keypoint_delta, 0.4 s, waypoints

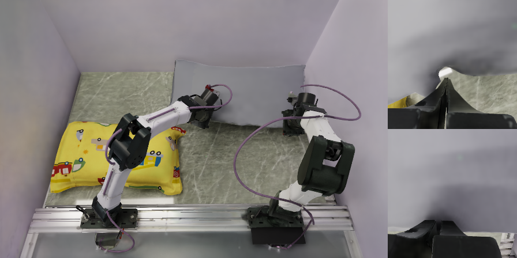R 393 878 500, 5 91 40, 100 -2 -7, 0. L 48 885 549, 23 85 47, 91 -2 -41, 0. Camera 965, 1 86 51, 100 -1 0

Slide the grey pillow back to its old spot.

R500496507494494512494496512 L499498501498500499498500499
